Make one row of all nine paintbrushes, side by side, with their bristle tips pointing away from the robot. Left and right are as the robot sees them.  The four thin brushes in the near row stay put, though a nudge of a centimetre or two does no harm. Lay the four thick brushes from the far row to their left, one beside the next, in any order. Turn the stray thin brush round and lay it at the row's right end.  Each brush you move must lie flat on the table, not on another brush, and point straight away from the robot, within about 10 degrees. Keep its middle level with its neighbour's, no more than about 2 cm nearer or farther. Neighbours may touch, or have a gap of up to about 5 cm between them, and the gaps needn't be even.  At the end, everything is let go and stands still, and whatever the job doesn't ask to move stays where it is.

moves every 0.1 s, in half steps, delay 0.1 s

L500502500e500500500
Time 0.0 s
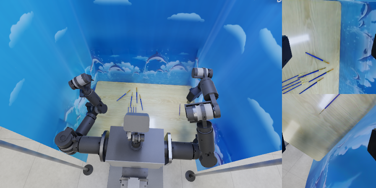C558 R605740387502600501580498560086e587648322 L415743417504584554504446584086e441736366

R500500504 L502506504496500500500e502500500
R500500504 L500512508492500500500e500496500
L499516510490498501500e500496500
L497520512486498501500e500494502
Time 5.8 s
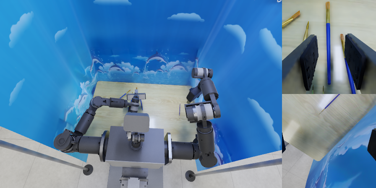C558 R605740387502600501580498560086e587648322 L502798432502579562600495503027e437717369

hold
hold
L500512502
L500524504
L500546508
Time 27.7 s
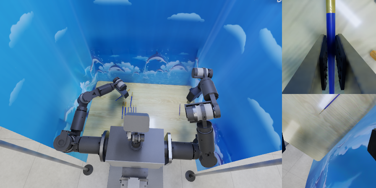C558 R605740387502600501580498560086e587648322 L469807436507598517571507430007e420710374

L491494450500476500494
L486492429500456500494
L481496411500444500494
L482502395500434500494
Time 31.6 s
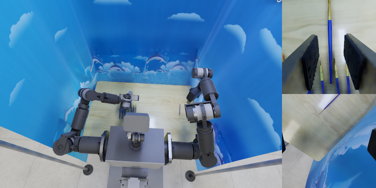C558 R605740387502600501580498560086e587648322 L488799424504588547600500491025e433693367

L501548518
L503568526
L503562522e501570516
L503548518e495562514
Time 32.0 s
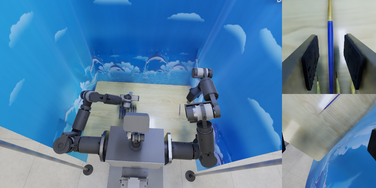C558 R605740387502600501580498560086e587648322 L489809428504588547600500491025e435701369

L500532508
L500518502
L500510504
L500506502e490520505
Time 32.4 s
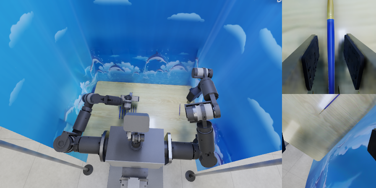C558 R605740387502600501580498560086e587648322 L489815431504588547600500491025e435709370

L500502500502500500475e488516505
L500502500502500500475
L500500500500500500494
L500500500500500500494
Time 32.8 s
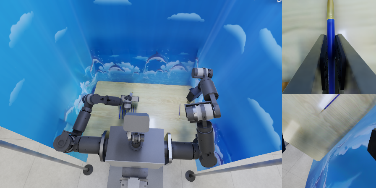C558 R605740387502600501580498560086e587648322 L489816431504588548600500491007e433711371

L500500500500500500494
L500490500
L500478500
L492462494
L485450489
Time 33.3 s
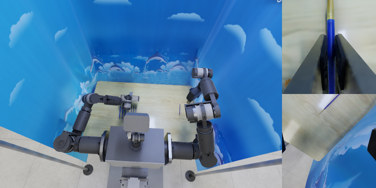C558 R605740387502600501580498560086e587648322 L488813430504588548600500491007e432709371

L485462491e470478506
L485480489e472494507
L492492492
L496498500
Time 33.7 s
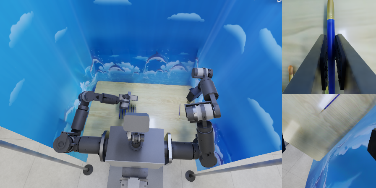C558 R605740387502600501580498560086e587648322 L485806428504588547600500491007e427705372

hold
hold
hold
L496500494500500502494e502496498
L479502479500498506494e498484498
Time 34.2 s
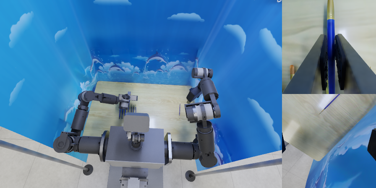C558 R605740387502600501580498560086e587648322 L485806427504588547600500491007e426704372

L456502462500496508494e492470496
L437502449503496510494e488458495
L423500442503496512494e487452491
L414500436501494512494e487454489
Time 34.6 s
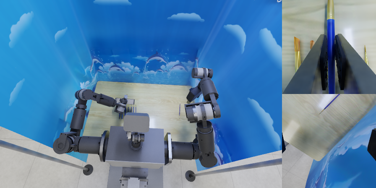C558 R605740387502600501580498560086e587648322 L475807418497588548600506494007e425697371

L417496442501492512494e487458489
L433496453501494510494e491466490
L458496472e494478492
L485498489e496490498
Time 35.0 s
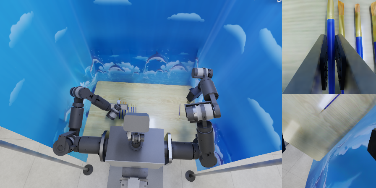C558 R605740387502600501580498560086e587648322 L459807406488587548599514499007e423690369

hold
hold
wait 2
L496512496
L491522490
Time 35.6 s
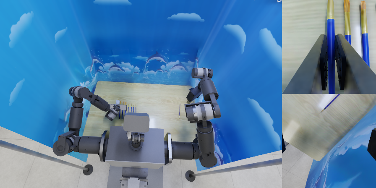C558 R605740387502600501580498560086e587648322 L458807406488587548599514499007e423689369

L491532488
L493538488
L496528492e491532513
L500516498e487526511
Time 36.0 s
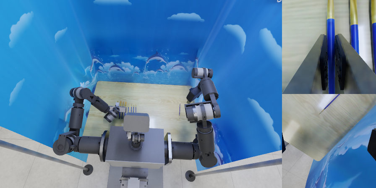C558 R605740387502600501580498560086e587648322 L456813404488587548599514500007e423693371

L500508500498500500514
L500502498498500500514
hold
hold
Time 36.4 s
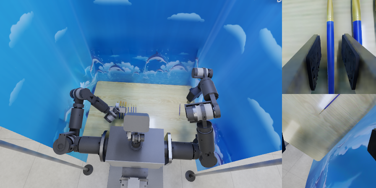C558 R605740387502600501580498560086e587648322 L456815404488587548599514499021e421696372

hold
hold
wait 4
R498514506500500500460 L500488500
R497528510500500500460 L500478502
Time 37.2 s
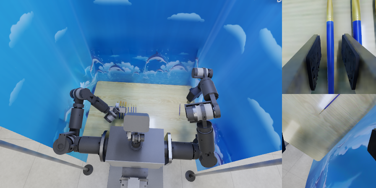C558 R605740387502600501580498560086e587648322 L456815404488587548599514499021e421696372

R495554516500500500482 L501454512500500502525
R493576524500502500494e524518537 L499434520500500504525
R492596528e531526550 L502422544500498506505
R492608532498500502500 L503414564500500508500e491464484
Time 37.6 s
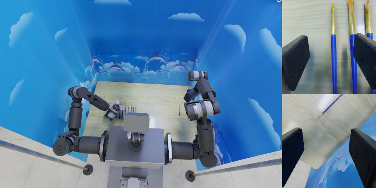C558 R604753392502600502580497559045e589652329 L456803407486587547599517498046e420688369

R492610532498502502500 L502422576502498508500e493480490
R492612532 L502434584501498510500
R492612530498504502500 L504450578500498506500
R492614528496504502500 L504464570
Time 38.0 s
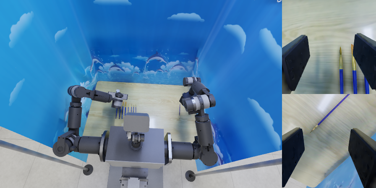C558 R603777399501600501581499558045e591662343 L457787424480585548597523499046e420684367

R495600522 L503480548
R497586514e512552541 L502492530
R500558504e511534523 L501498514
R502534500
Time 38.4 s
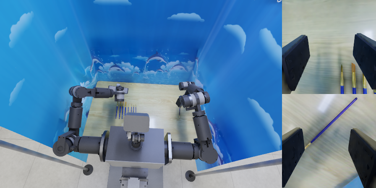C558 R602797403500600499582500557045e592674354 L457783433479585548597524500046e420686368

R500516498
R500504500
hold
hold
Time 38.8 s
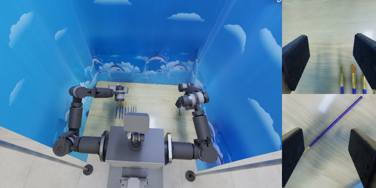C558 R601800403500600499582501557045e593677356 L457783434479585548597524500046e421686368

R500512498
R502524498
R504550496
R504570494
R504560492
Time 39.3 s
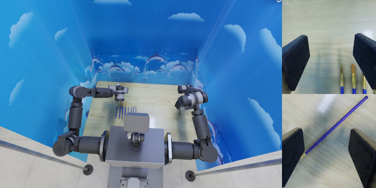C558 R602808403500600499582500557045e593681358 L457783434479585548597524500046e421686368

R504548492
R502530496
R502516500
R502510500
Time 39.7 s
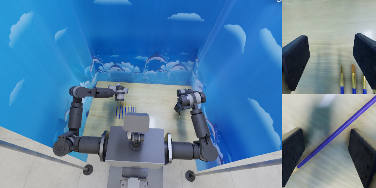C558 R602817402500600499582501557045e593687361 L457783434479585548597524500046e421686368

R502506500
R500502500502502500460
R500502500502502500460
R502502502500498500478
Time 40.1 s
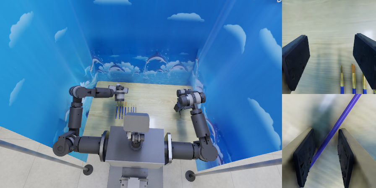C558 R602818402499600499583501556013e593687361 L457783434479585548597524500046e421686368

R502500508
R500500500
R500500500
hold
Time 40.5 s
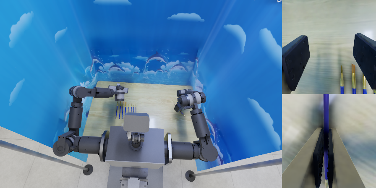C558 R602817402500600500583500556003e593686361 L457783434479585548597524500046e421686368

hold
R500490500
R500478500
R492462500
R482450501
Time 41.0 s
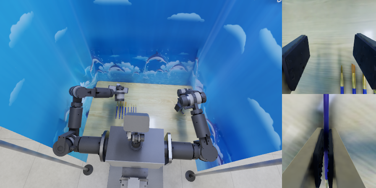C558 R602814402500600500582500557004e593684360 L457783434479585548597524500046e421686368

R478462501
R478480501
R488492501
hold
